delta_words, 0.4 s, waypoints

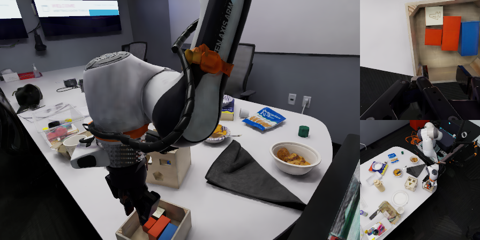R -129 378 327, -4 100 4, 82 6 -58, 43. Camera 483, -3 42 91, 100 8 0

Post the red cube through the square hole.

R left 7 down 19 near 2 tipaway 1 tipleft 1 close 1
